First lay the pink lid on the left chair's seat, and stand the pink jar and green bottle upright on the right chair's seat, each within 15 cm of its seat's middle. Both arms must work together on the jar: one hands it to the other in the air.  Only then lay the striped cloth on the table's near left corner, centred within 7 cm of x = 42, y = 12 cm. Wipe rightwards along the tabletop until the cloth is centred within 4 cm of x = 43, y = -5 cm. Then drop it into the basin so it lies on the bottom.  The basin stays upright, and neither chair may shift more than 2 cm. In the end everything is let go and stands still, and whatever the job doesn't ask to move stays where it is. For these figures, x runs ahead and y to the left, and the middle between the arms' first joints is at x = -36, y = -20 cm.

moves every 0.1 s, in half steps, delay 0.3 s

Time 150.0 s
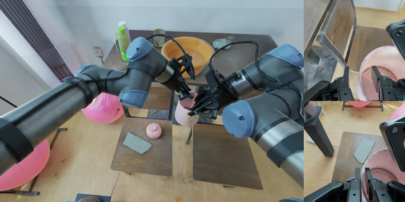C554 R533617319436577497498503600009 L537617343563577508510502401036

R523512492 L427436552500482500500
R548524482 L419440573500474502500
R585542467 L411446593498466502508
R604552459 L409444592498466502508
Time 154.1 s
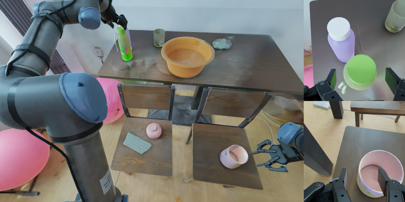C554 R618679289436577497499503600052 L450596451518583553595500468075

R532410501502500500519 L502502500500500502460
R524432500500500500507 L502502500500500500460
R512466499500500500506 L504502500500500500460
R506484501 L502502500500502500460
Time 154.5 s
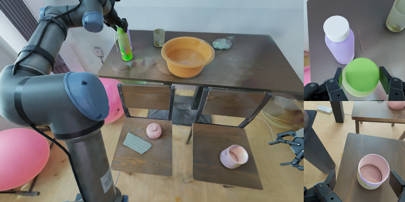C554 R626657290435576497499503600081 L450599453518583553595500467053

L500484498500500500460
L501468494
L499440492
L499426488
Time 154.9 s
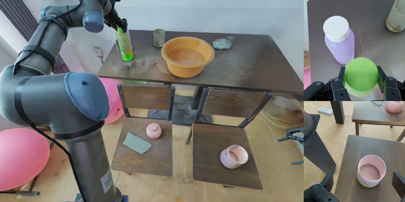C554 R628651289435576497499502600087 L451599453518583553594500467048

L499428490
L499444490
L498470496
L498486498
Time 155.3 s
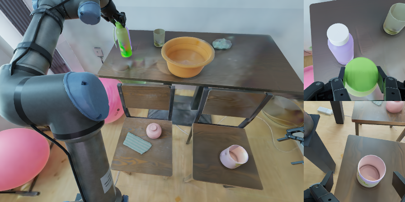C554 R628651290435576497499502600087 L450591452518583553595500467048

L500496500
hold
L500496500
hold
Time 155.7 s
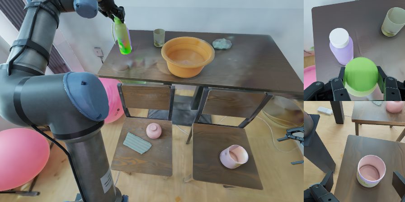C554 R628651290435576497499502600087 L450585451518583553595500467048

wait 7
L514500477500502500490
L530500452500506500490
L554502414498510500490
L567502398498512500490
L575504382500512500490
L577502380500514500490
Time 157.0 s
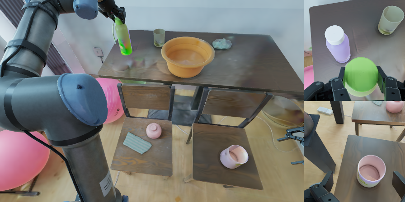C554 R628651290435576497499502600087 L453584446519583553594500465048

L577502376500514500490
L579502377500514500490
L579504377500514500490
L579504377500514500490
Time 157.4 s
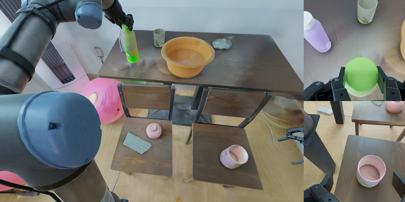C554 R628651290435576497499502600087 L465584428523583551591500459048

L577504378498514500490
L579506379500514500490
L581510381500516500490
L587516381500516500490
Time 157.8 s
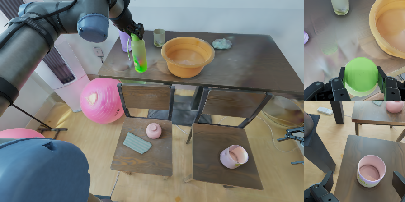C554 R628651290435576497499502600087 L479584405527583549587500451048

L590522388498514502490
L594526392498514502490
L597536400498514500490
L601542405500516500490
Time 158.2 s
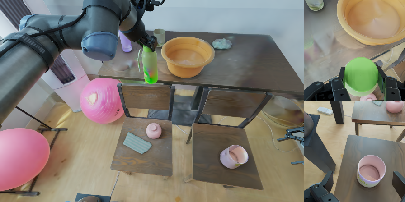C554 R628651290435576497499502600087 L493585383532582547582500443048

L606552413500516500490
L608556417500516502490
L609564425498516500490
L610568431498516500490
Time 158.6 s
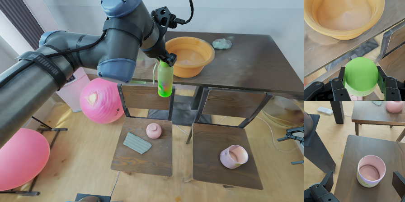C554 R628651290435576497499502600087 L513591363537583543576500435048

L612574440498516500490
L613578444500514502490
L613580446500514502490
L611580446500516502490
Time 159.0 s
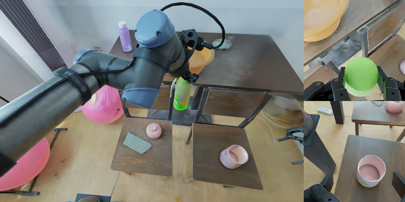C554 R628651290435576497499502600087 L533602349541583539569500427048

L609584447498516500490
L607588447498516500490
L603596451498516500490
L599600453500518502490
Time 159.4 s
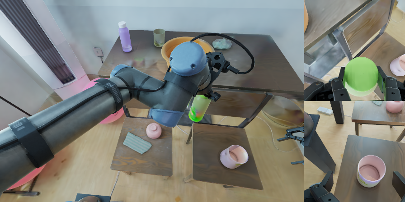C554 R628651290435576497499502600087 L554615340544583535561501421048

L590610462500512502490
L583618465500506502490
L566628478
L554636483
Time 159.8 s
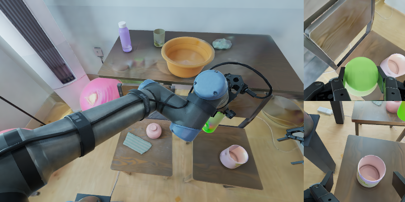C554 R628651290435576497499502600087 L570629332548583530554500416048

L539640491
L535644491
L525624494
L519604494
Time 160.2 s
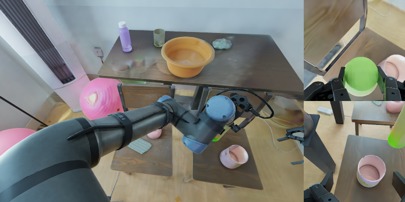C554 R628651290435576497499502600087 L585653328548583530552500414048

L508572495
L504558496
L500544496
L498542496
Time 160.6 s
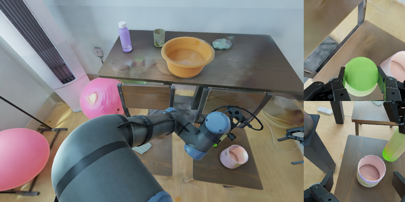C554 R628651290435576497499502600087 L589674327548583529552500414048

L498528496498500500526
L498516496498500500526
L498508498498500500526
L498508498500500502520
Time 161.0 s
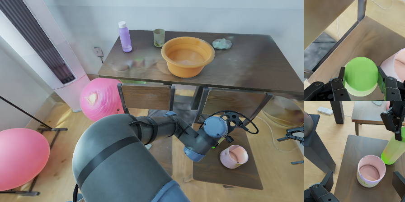C554 R628651290435576497499502600087 L590681327548583529552500414048

L498508498500500502508
L498506498
hold
hold
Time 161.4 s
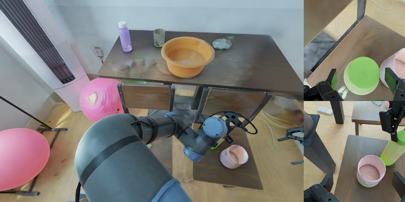C554 R628651290435576497499502600087 L590681327548583529552500414074

L489484493
L479464486
L462440481
L450430479
L420444479499510506500
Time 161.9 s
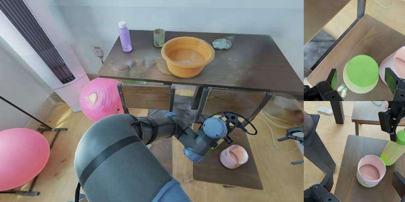C554 R628651290435576497499502600087 L589681326548583529552500414073

L399462481499520512500
L375486487498530518500
L364498490498532520500
L356506491498534522500
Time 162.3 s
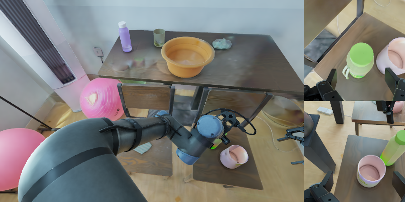C554 R628651290435576497499502600087 L578671322547584527549501413073

L358504491498534522500
L358504491498534522500
L358504491498532522500
L358506491498532522500
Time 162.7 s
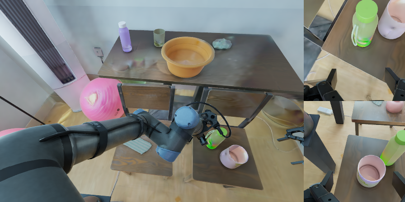C554 R628651290435576497499502600087 L553671320540590516529505404073

L358506491498532520500
L356506491498534520500
L356506491500534522500
L358512493500534522500
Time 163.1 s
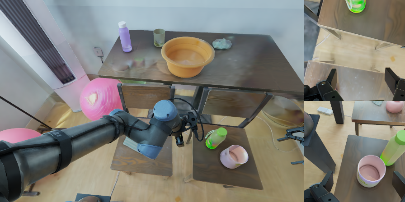C554 R628651290435576497499502600087 L527672318529595507508505400074

L358520493498534522500
L362534496498536522500
L364542496498536524500
L372558499500530518489
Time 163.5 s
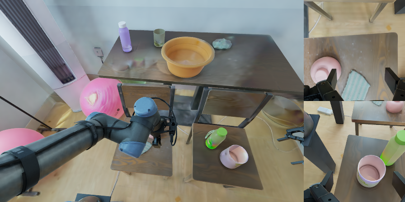C554 R628651290435576497499502600087 L504674316518598502488505401074

L375568501503524512489
L391580502503520506481
L401582505503520506491
L429568504502514504488
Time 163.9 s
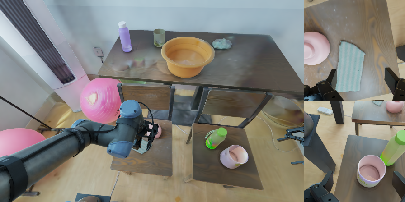C554 R628651290435576497499502600087 L476683315504600498465500406068

L447552503502510504500
L476526502
L488512503
L500500502
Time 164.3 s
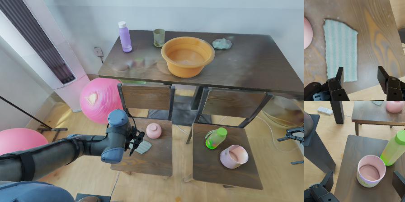C554 R628651290435576497499502600087 L460697316500600500454500411052

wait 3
L500516502
L500536502
L502566500
L502582500
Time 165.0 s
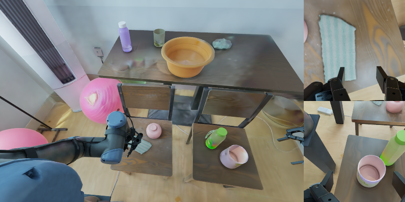C554 R628651290435576497499502600087 L458700316500600500453500412050

L502590500
L502588500
L502570500
L502552500
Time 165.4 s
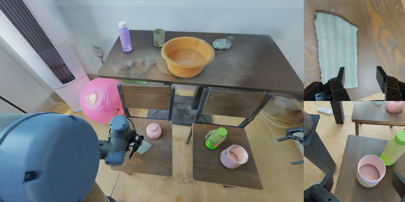C554 R628651290435576497499502600087 L458711317500600500453500412050

L500534502
L500532500
L500528500
L500526500
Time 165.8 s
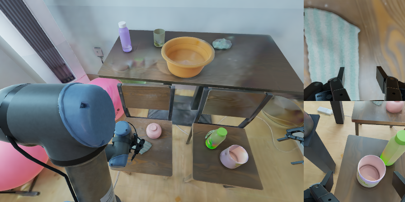C554 R628651290435576497499502600087 L458723317500600500453500412050

L500516500500498500460
L500508500500498500460
L500500502500500500460
L500502498498500500466
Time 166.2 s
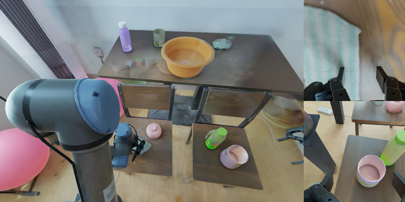C554 R628651290435576497499502600087 L458728317500600500453500412050

L500498496498500500479
L500500496498500500489
L500502498498500500491
L500500498500500498491
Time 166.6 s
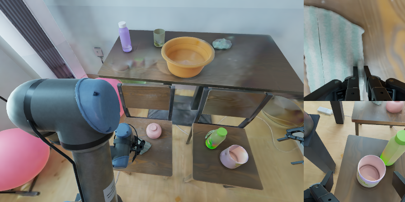C554 R628651290435576497499502600087 L458728317499600501454500411010

L500478500500500498491
L500456500
L500414500
L500392500
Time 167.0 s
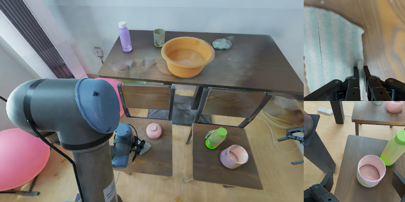C554 R628651290435576497499502600087 L458728317500600500454500411009

L500376500
L500380502
L500404502
L500428502
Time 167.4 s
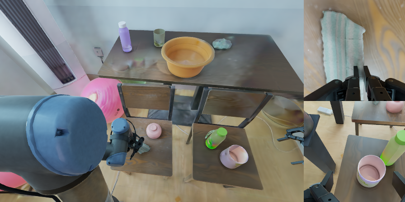C554 R628651290435576497499502600087 L458713316500600500454500411009

L500466500
L500484502
hold
hold
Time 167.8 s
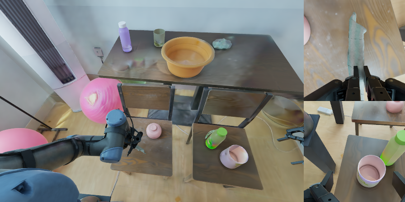C554 R628651290435576497499502600087 L458697316500600500454500411009

hold
hold
hold
hold
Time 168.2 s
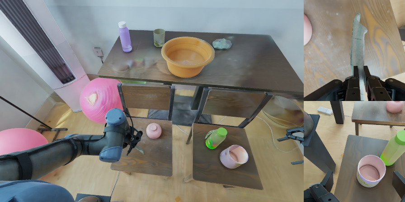C554 R628651290435576497499502600087 L458695317500600500454500411009

hold
hold
hold
hold
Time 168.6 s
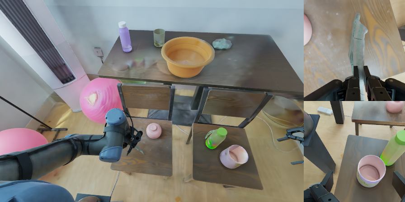C554 R628651290435576497499502600087 L458695317500600500454500411009

hold
hold
hold
hold
hold
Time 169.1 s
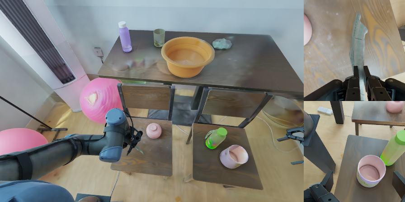C554 R628651290435576497499502600087 L458695317500600500454500411009

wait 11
L500476500500490500491
L500452500500480500491
L500408500502460500491
L500386500500448500491
L498362504502438500491
L495358508500438500491
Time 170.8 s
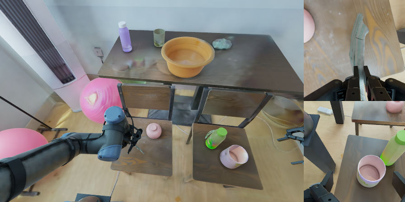C554 R628651290435576497499502600087 L458690316500600500461500408009

L489356515502444500491
L484358521500452500491
L480360526500456500491
L477360530500458500491
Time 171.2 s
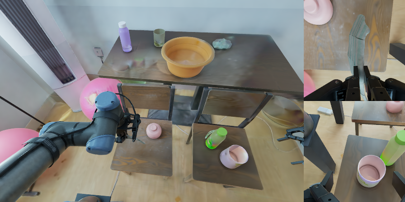C554 R628651290435576497499502600087 L458666317500600500497500400009

L473362536500458500491
L471362538500458500491
L467372553500454500491
L462380567500450500491
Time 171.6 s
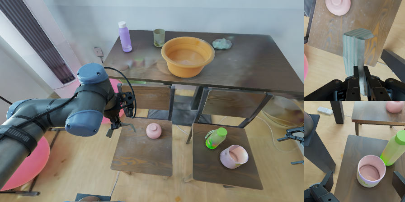C554 R628651290435576497499502600087 L455640322500600500525500403009

L456404592500450500491
L451420604500450500491
L447452622500454500491
L447470628500454500491
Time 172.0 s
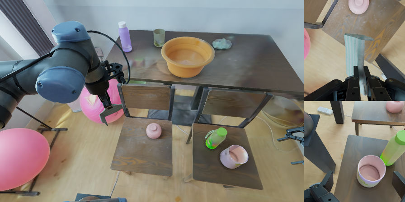C554 R628651290435576497499502600087 L448617332500600500552500415009

L446492634500458500491
L448502634500460500491
L446510634500462500491
L446510636500462500491
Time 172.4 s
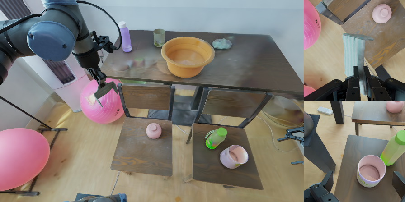C554 R628651290435576497499502600087 L440608351500600500572500431009

L446508636500462500491
L448510636500462500491
L448510634498462500491
L446510634498462500491
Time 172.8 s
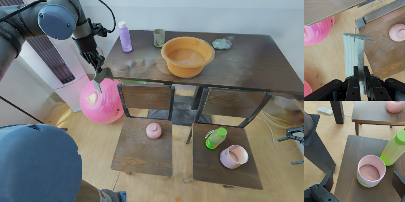C554 R628651290435576497499502600087 L430609379500600500588500453009

L450514634500460500491
L452520634500460500491
L476538616500470500491
L494556596498482500491
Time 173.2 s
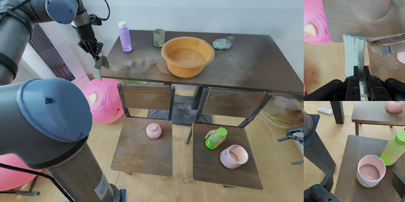C554 R628651290435576497499502600087 L421610404500600500597500476009

L526574565500494500491
L544578552
L562572528
L569564514
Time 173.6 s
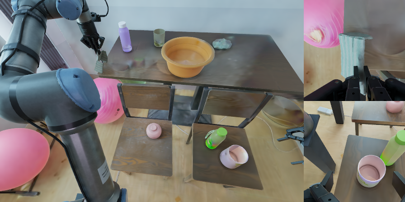C554 R628651290435576497499502600087 L416616422500600500600500492009

L572554500
L571552496
L559546495
L549538496
